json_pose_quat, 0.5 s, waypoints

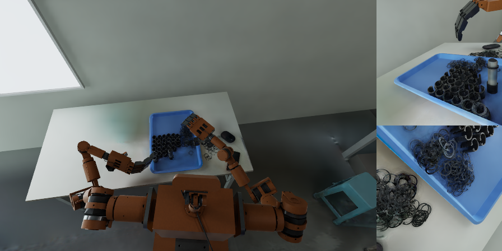R 578 13 156, 1 -8 -100, -100 5 -2, 114, tips -129 -30 147, -226 -162 111, -203 -195 108, -175 -220 96. L 407 430 181, 94 1 -35, 14 -93 35, 121, tips -131 38 143, -216 177 107, -191 209 105, -161 232 94. Camera -166 12 1399, 56 4 -83, 6 -100 0
{"right": {"position": [0.578, 0.013, 0.156], "rotation": [0.025, 0.687, -0.726, 0.035], "gripper": 0.114, "thumb": [-0.129, -0.030, 0.147], "index": [-0.226, -0.162, 0.111], "middle": [-0.203, -0.195, 0.108], "ring": [-0.175, -0.220, 0.096]}, "left": {"position": [0.407, 0.430, 0.181], "rotation": [0.104, 0.807, 0.160, 0.559], "gripper": 0.121, "thumb": [-0.131, 0.038, 0.143], "index": [-0.216, 0.177, 0.107], "middle": [-0.191, 0.209, 0.105], "ring": [-0.161, 0.232, 0.094]}}

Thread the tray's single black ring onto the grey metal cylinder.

{"right": {"position": [0.535, 0.013, 0.160], "rotation": [0.117, 0.763, -0.624, 0.122], "middle": [-0.204, -0.195, 0.108]}, "left": {"position": [0.405, 0.429, 0.179], "middle": [-0.191, 0.208, 0.105]}}
